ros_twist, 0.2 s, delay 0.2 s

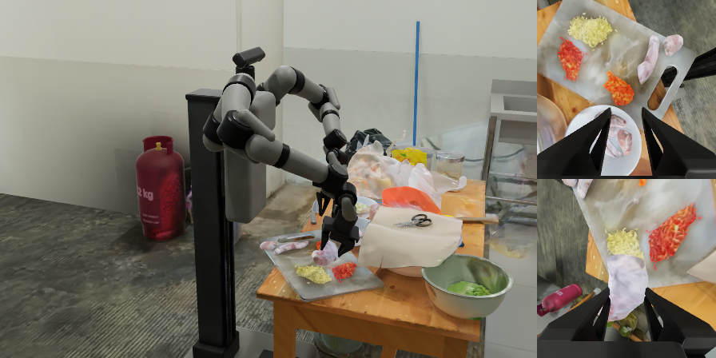R 384 -247 112, -36 4 -93, 90 29 -34, 46. L 308 13 110, -14 -45 -88, -93 36 -3, 45. Base. Camera 736 -1677 865, -33 88 -34, 94 35 0

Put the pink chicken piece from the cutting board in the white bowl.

right_twist: {linear: {x: 0.009, y: -0.003, z: 0.006}, angular: {x: -0.01, y: -0.01, z: 0.00}}
right_gripper: {position: 0.040}
left_twist: {linear: {x: -0.087, y: -0.113, z: 0.009}, angular: {x: -0.04, y: 0.07, z: -0.52}}
left_gripper: {position: 0.047}
cmd_vel: {linear: {x: 0.000, y: 0.000}, angular: {z: 0.00}}
